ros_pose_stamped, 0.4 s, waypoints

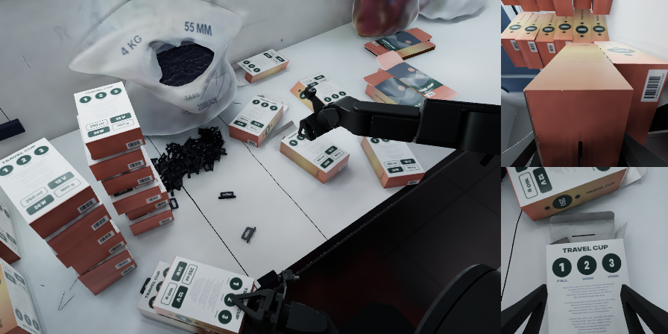R 609 -193 120, 59 3 -81, 4 -100 -1, 69. L 304 277 84, 78 62 1, 1 0 -100, 55. Camera 77 399 832, 54 -37 -75, -58 -82 -1
right_pose: {position: {x: 0.6087, y: -0.1930, z: 0.1197}, orientation: {x: -0.951, y: -0.019, z: -0.309, w: 0.009}}
right_gripper: {position: 0.0688}
left_pose: {position: {x: 0.3040, y: 0.2772, z: 0.0837}, orientation: {x: -0.636, y: 0.305, z: -0.312, w: 0.637}}
left_gripper: {position: 0.0545}

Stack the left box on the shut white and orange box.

right_pose: {position: {x: 0.6055, y: -0.1960, z: 0.1137}, orientation: {x: -0.953, y: -0.017, z: -0.301, w: 0.004}}
right_gripper: {position: 0.0701}
left_pose: {position: {x: 0.3044, y: 0.2791, z: 0.0806}, orientation: {x: -0.637, y: 0.308, z: -0.307, w: 0.637}}
left_gripper: {position: 0.0500}
